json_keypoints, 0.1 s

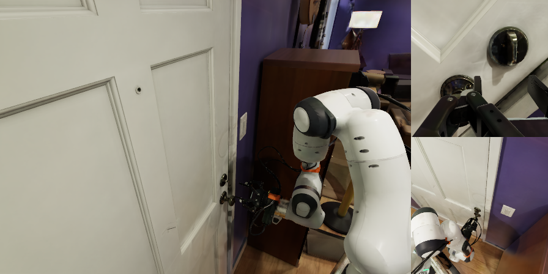R 515 -40 -106, 93 36 2, 25 -67 70, 58. Camera 24 517 609, 68 -53 -50, -63 -78 -4
{"arm": {"points": [403.1, -83.8, -108.3, 505.3, -14.0, -133.0, 524.5, -66.2, -78.7]}}

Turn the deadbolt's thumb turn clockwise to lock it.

{"arm": {"points": [430.0, -67.1, -70.8, 532.6, 0.6, -98.8, 551.7, -49.3, -42.8]}}
